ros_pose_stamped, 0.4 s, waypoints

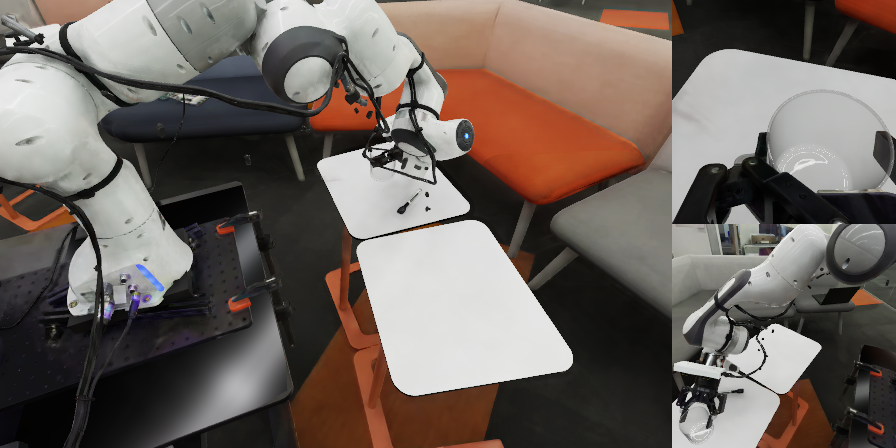R 623 292 67, -21 79 -58, 97 26 1, 81. Camera 218 -540 695, 20 68 -70, 94 -34 -7
pose: {position: {x: 0.6232, y: 0.2916, z: 0.0667}, orientation: {x: -0.539, y: -0.705, z: -0.283, w: 0.363}}
gripper: {position: 0.0812}

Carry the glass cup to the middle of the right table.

pose: {position: {x: 0.6185, y: 0.2799, z: 0.0868}, orientation: {x: -0.540, y: -0.704, z: -0.279, w: 0.368}}
gripper: {position: 0.0552}
